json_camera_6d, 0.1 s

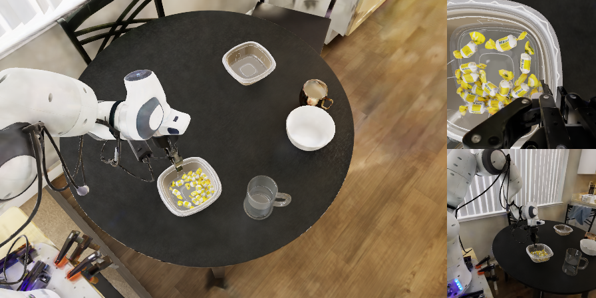R -145 55 1099, 19 70 69, -48 -54 69, 9. Camera 1076, 0 -45 -89
{"arm": {"position": [-0.145, 0.055, 1.099], "rotation": [-0.858, 0.461, -0.228, -0.476, -0.544, 0.691], "gripper": 0.009}}

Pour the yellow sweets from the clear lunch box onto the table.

{"arm": {"position": [-0.145, 0.053, 1.095], "rotation": [-0.856, 0.464, -0.227, -0.476, -0.538, 0.696], "gripper": 0.009}}
